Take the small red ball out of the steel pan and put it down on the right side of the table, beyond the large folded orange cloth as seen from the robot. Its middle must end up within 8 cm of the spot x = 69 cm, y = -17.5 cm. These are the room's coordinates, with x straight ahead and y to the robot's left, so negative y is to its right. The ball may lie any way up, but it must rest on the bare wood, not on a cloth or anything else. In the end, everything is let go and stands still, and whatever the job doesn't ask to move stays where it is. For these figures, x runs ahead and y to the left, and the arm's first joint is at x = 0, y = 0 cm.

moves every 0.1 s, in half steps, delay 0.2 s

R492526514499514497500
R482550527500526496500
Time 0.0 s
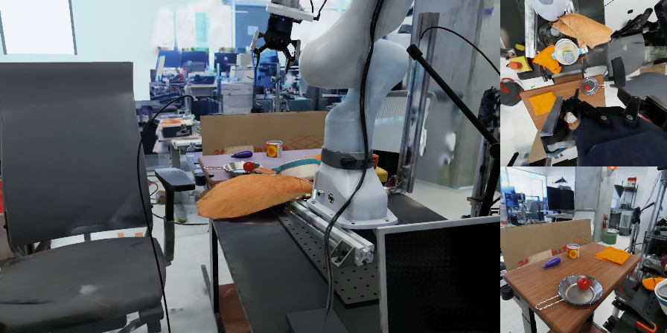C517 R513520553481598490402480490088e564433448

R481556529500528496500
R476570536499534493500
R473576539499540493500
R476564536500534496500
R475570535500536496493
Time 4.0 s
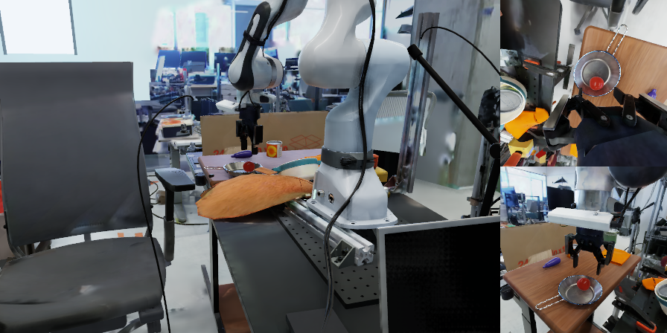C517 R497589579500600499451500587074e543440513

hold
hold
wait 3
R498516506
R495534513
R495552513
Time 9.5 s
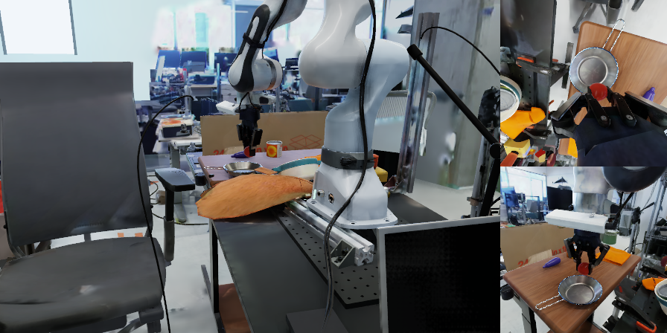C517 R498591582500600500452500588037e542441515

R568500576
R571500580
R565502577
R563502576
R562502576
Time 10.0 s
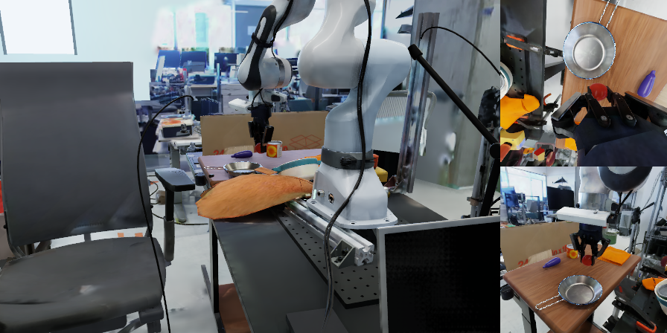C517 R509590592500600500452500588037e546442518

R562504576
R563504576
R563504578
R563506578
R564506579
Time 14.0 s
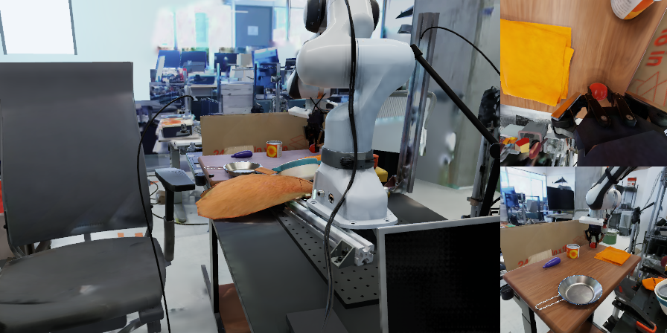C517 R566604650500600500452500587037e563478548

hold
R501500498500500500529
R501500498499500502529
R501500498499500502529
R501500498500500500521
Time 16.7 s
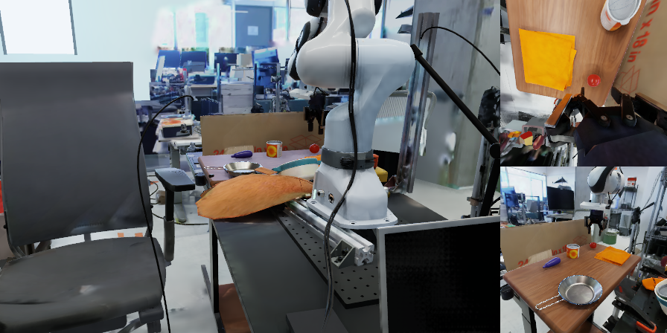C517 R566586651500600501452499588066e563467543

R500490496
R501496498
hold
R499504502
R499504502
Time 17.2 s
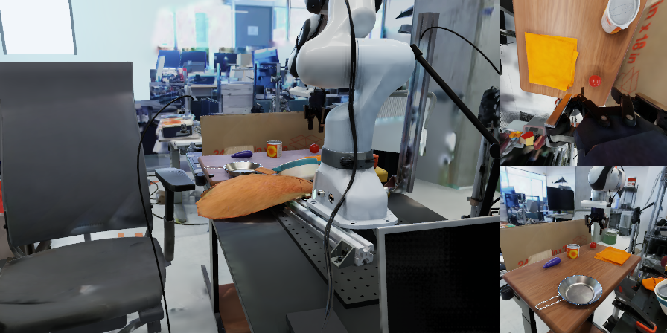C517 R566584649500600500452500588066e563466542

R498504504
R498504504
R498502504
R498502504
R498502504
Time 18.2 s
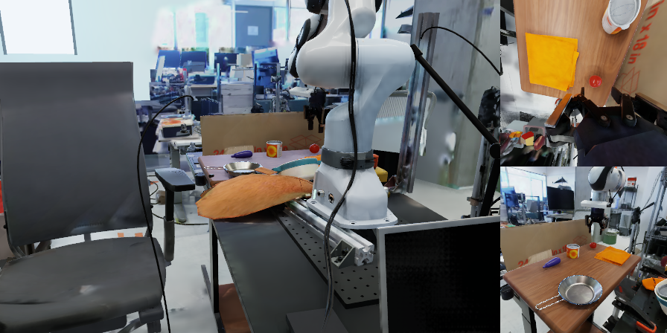C517 R566584649500600500452500587066e563466542

R500502504
R500502504
R500502504
R500502504
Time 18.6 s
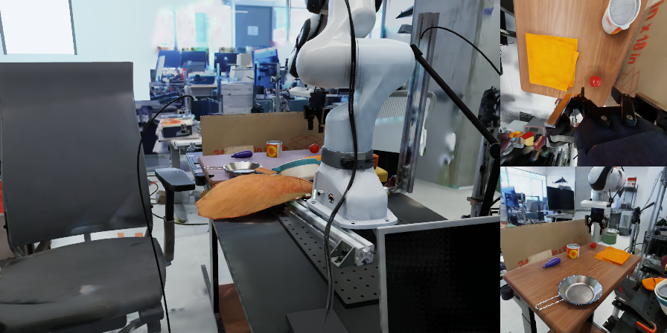C517 R566584649500600500452500587066e563466542

R500502504
R500502504
done
